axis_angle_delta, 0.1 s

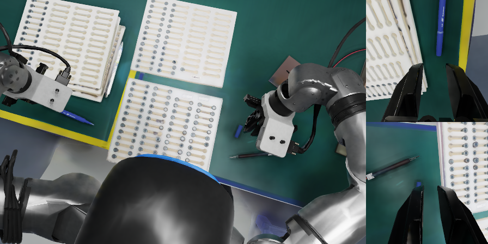R 213 -109 106, -42 21 -88, 4 98 22, 14. L 165 338 107, 0 10 -100, -99 11 1, 24. Camera 100 5 688, 16 5 -99, 28 -96 0

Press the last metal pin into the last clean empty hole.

right position: 0.2 0.1 0.2; rotation: 0.78 -0.50 -0.37 0.8; gripper: 1.4
left position: 0.0 0.0 0.0; rotation: -0.90 -0.39 -0.21 0.1; gripper: 2.4
